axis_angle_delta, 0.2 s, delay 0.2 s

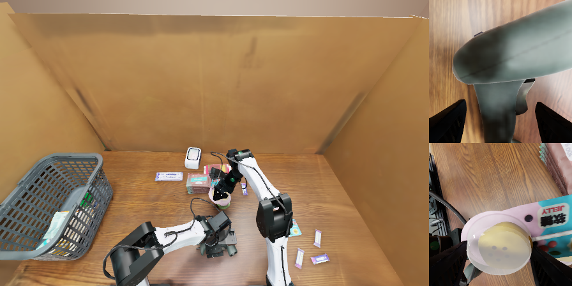R 349 -36 179, -23 52 -82, 82 -35 -45, 66. L 177 -33 38, 6 -23 -97, -99 -14 -2, 70. Camera -45 -14 913, 71 0 -71, 1 -100 1

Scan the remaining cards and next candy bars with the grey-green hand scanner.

right position: 0.0 0.0 0.0; gripper: 6.0
left position: -0.2 0.3 -1.1; rotation: 0.73 0.65 0.21 2.4; gripper: 4.8
